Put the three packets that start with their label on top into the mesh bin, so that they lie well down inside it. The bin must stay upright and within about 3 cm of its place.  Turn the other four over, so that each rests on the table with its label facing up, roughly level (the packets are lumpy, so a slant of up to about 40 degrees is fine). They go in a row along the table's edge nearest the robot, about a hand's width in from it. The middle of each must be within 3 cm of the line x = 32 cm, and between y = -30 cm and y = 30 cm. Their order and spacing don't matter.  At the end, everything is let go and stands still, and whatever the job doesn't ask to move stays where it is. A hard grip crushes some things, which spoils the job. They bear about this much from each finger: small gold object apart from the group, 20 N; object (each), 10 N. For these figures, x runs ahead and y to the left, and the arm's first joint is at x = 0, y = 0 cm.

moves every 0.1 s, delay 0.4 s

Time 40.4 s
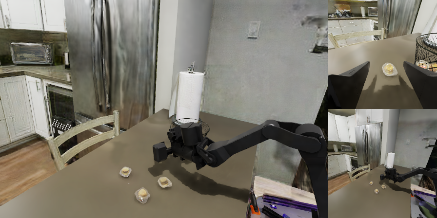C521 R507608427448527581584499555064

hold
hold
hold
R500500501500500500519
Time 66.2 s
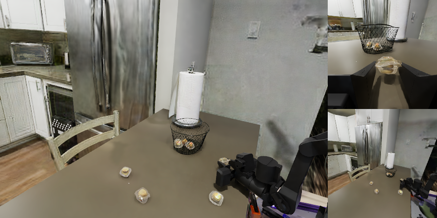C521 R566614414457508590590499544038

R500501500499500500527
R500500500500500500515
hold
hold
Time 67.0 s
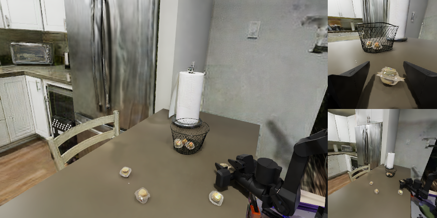C521 R566615414457508590590500543063

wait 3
R500498500
R499494499499499500500
R499489498
R500484497498500501500
R500480495
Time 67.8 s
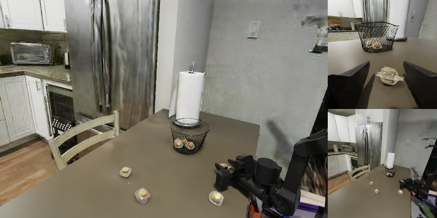C521 R566615414457508590590500543063

R501480494498499501500
R503482493
R503486494
R502491495
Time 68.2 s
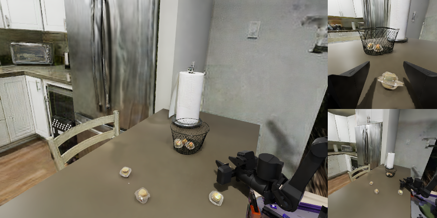C521 R566609412456510589590501544063

R501496498
hold
hold
hold
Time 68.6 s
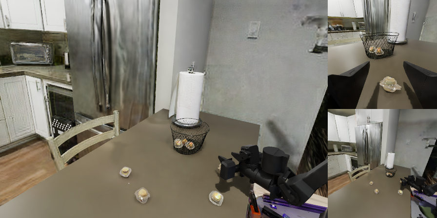C521 R567604410455511589589502545063

hold
R499500501499500500500
R498501503497500499500
R497505505495500498500
R495507507493500496500
R494509508491500495500
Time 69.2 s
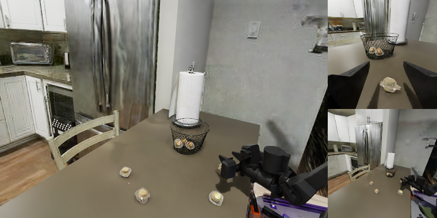C521 R567603410455511589589502545063

R493510509489500495500
R494511508488500494500
R496511507487501494500
R497509506487501494500
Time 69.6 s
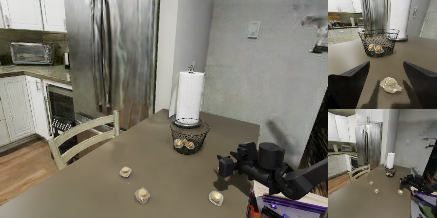C521 R566605412456519588590502544063

R499508505486501493500
R501508503485502493500
R503506501485502494500
R504505498486502494500
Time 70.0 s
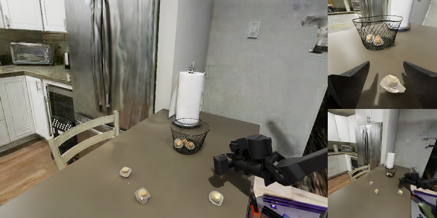C521 R564610416460539583591502542063

R506504497487502494500
R506502495488502495500
R506500495490502496500
R506500495492502496500
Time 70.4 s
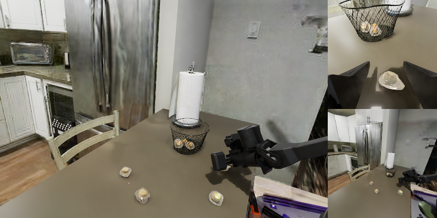C521 R565612416467558574592502539063

R505500496494501497500
R503500497496501498500
hold
hold
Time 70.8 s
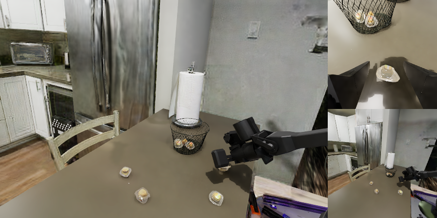C521 R567612414473570566593502536063

hold
hold
hold
R500510500
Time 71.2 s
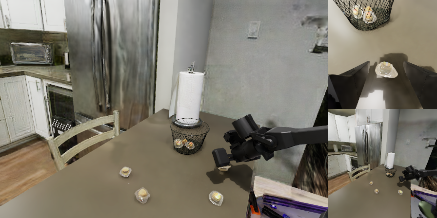C521 R568612413474573564593502536063

R500526499
R501531498499501500500
R501516499
R500503500
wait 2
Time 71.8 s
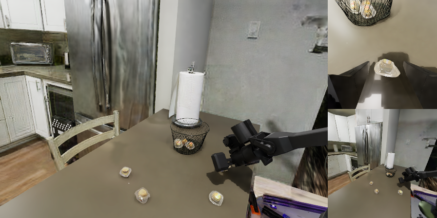C521 R568620413475573564594502535063

hold
R500500500500500500495
R500500500500500500495
R500500500500500500495
R500500500500500500495
R500500500500500500495
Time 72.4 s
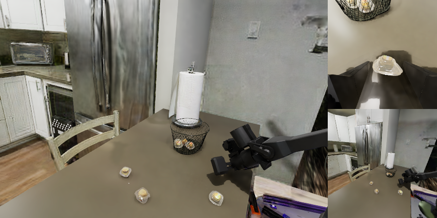C521 R568621413475573564594502534061

R500500500500500500495
R500500500500500500495
R500500500500500500495
R500500500500500500495
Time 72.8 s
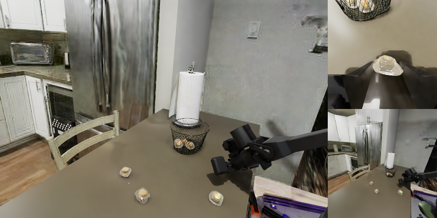C521 R568621413475573564594502534050

R500500500500500500495
R500500500500500500495
R500500500500500500495
R500500500500500500495
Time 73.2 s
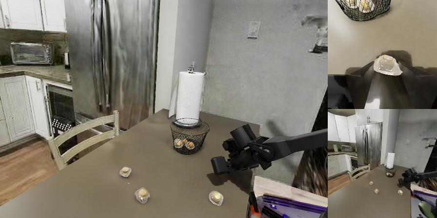C521 R568621413475573564594502534039

R500500500500500500508
hold
hold
hold
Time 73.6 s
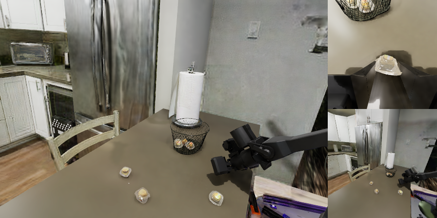C521 R568621413475573564594502534038

R499500499500499501500
R497500498502497502500
R494500496505494505500
R491499494508491507500
R490498492510490508500
R491497490512489509500
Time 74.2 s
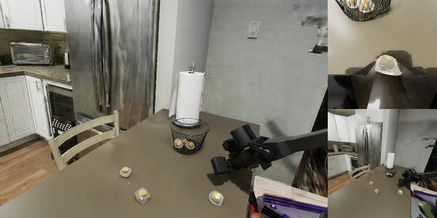C521 R568621413474572564594503535038

R492495487513488509500
R494493486513488508500
R496492485512489507500
R498493485511491506500
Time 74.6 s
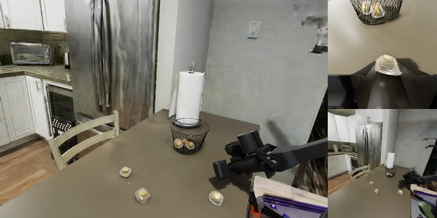C521 R565620410458560568588507548038

R498494487509493505500
R499496492506496503500
R500498497502498501500
hold
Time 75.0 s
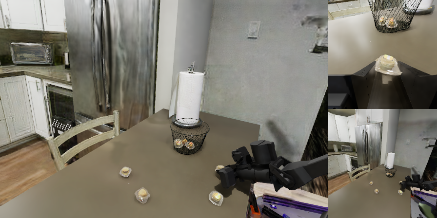C521 R563618404442543569578507562038

hold
hold
hold
hold
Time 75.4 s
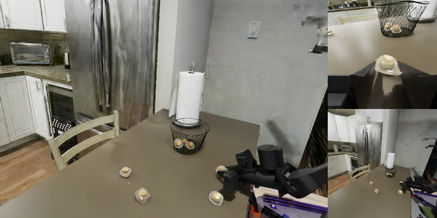C521 R563617403438539569576506565038

R499501498503499500500
R498503493508495501500
R500504488511493501500
R500502488509494501500
R500501494504497500500
hold
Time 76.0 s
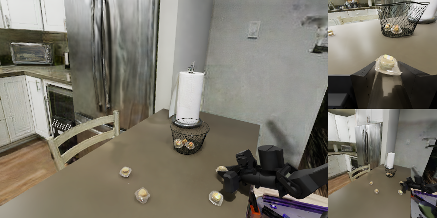C521 R562617402436535569574503567038

hold
hold
hold
R500502500
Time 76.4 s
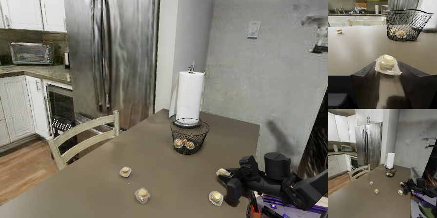C521 R562617399432529568570498571038

R500504500
R500505500
R501505500
R500505500
R500505500
